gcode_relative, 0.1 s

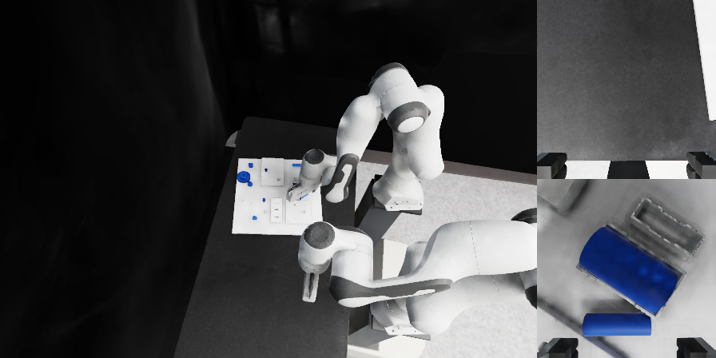R 365 -157 40, 1 0 -100, -74 -67 -1, 64. L 324 256 301, -4 0 -100, 0 -100 0, 78. Camera 400 562 1298, 10 -52 -85, -98 -18 0

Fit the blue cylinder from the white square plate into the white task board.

T1 G91 G1 X-0.5 Y0.0 Z0.2 A0.0 B0.0 C0.0 S63.6
